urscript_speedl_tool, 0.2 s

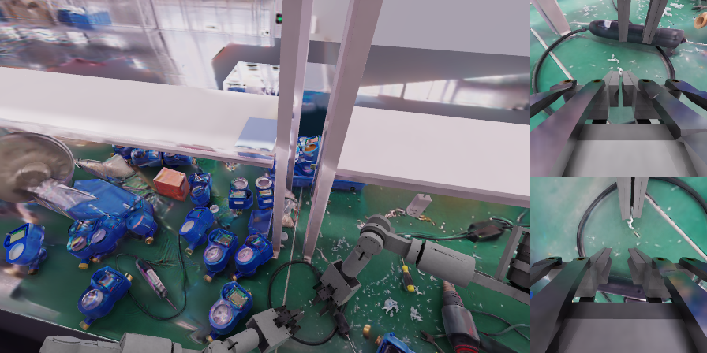R 188 893 289, -22 97 -11, -46 -1 89, 24. L 112 917 268, 63 65 43, 56 0 -83, 4. Base. Camera 954, 0 71 71, 100 -1 0

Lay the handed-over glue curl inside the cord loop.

speedl(in_tool([-0.160, -0.048, -0.116, -0.04, -0.12, 0.23]), a=5) # right
rq_move(153) # right
speedl(in_tool([-0.040, -0.062, -0.018, 0.26, 0.00, -0.24]), a=5) # left
rq_move(255) # left
set_base([0.000, 0.000, 0.00])
